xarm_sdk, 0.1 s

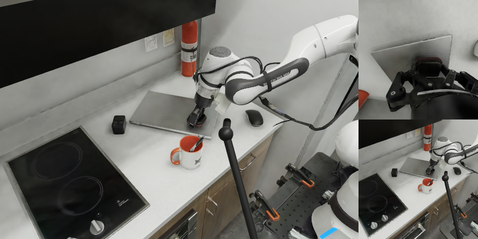R 601 27 23, 19 8 -98, -38 92 1, 82. Camera 46 581 741, 57 -47 -67, -64 -77 0
arm.set_servo_cartesian([600.9, 26.9, 22.8, 179.7, 11.8, -157.5])
arm.set_gripper_position(847)

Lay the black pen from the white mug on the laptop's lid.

arm.set_servo_cartesian([600.3, 26.1, 40.4, 179.8, 11.6, -157.3])
arm.set_gripper_position(850)
